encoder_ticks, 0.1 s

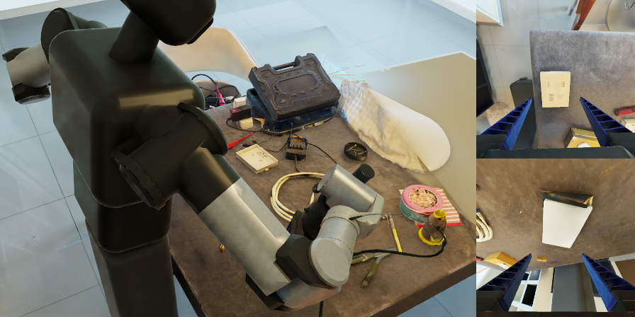R joints -30 -53 33 -100 -81 86 -14, 246 -180 69, -23 34 -91, -67 -74 -11, 103. L joints 29 48 19 -130 50 93 -9, 141 423 83, 0 10 -99, 100 0 0, 102. Camera -250 -803 1019, 40 66 -63, 86 -52 0
1710,1444,2428,906,1122,3022,1887,103,2377,2591,2265,571,2614,3111,1941,102

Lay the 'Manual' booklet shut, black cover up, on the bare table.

1690,1442,2463,886,1188,3018,1980,103,2377,2591,2265,571,2614,3111,1941,103
